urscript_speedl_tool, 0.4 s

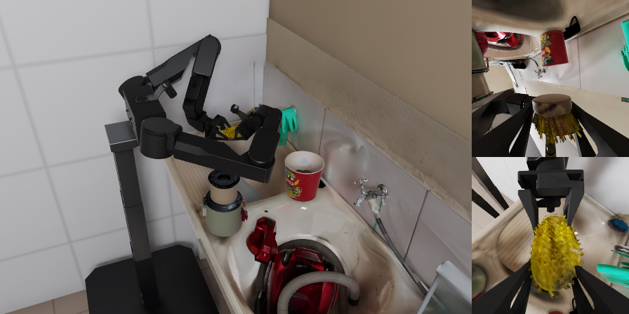R 18 902 1489, -47 77 43, 51 -15 84, 52. L -29 924 1523, 86 22 -46, 50 -17 85, 53. Camera 1393, 0 56 83, 100 0 0

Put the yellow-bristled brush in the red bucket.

speedl(in_tool([-0.004, 0.000, 0.002, -0.01, -0.01, -0.01]), a=5) # right
rq_move(225) # right
speedl(in_tool([0.000, 0.001, 0.000, 0.00, 0.00, 0.01]), a=5) # left
rq_move(37) # left
